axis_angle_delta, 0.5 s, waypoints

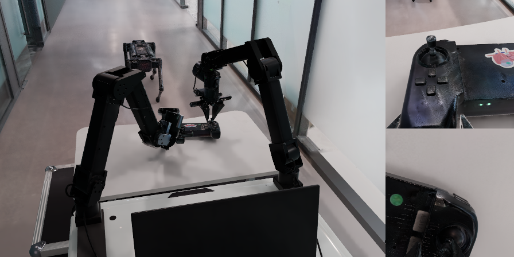R 393 -166 61, 9 -1 -100, 15 -99 2, 22. L 358 2 34, 89 -20 -42, -23 -97 -1, 40. Camera -804 206 722, 84 -21 -49, -24 -97 0

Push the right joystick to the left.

right position: -0.1 0.4 0.0; rotation: 0.97 0.25 -0.05 1.2; gripper: 2.2
left position: 0.0 0.0 0.0; rotation: 0.15 -0.88 0.45 0.1; gripper: 2.8
